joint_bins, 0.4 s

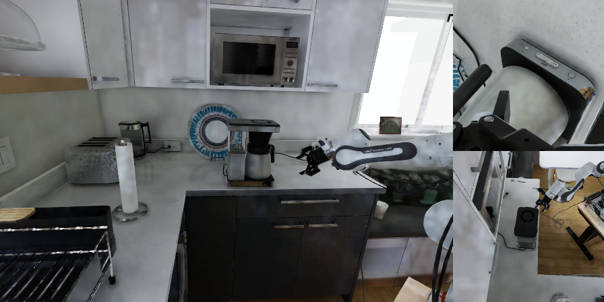R joints -95 66 72 -107 -53 164 -79, 683 -333 310, 75 15 -64, -63 43 -64, 87. Camera 62 627 716, 76 -58 -30, -60 -80 3

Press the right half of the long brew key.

128 128 128 128 128 128 128 255
